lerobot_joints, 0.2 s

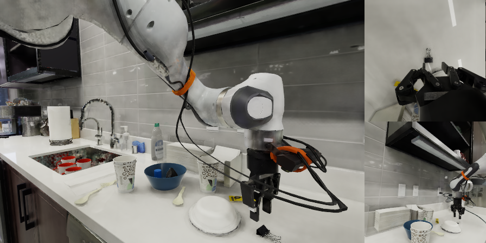R joints -10 31 -10 -95 5 125 -97, 642 -215 63, -2 -1 -100, -98 22 1, 55. Camera 186 -356 342, 74 67 -10, 67 -74 0
{"j1.pos": -9.6, "j2.pos": 30.6, "j3.pos": -10.0, "j4.pos": -95.1, "j5.pos": 4.5, "j6.pos": 124.8, "j7.pos": -97.1, "grip.pos": 62}

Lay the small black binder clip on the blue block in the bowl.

{"j1.pos": -10.6, "j2.pos": 31.1, "j3.pos": -9.3, "j4.pos": -94.1, "j5.pos": 5.5, "j6.pos": 125.1, "j7.pos": -98.4, "grip.pos": 61}
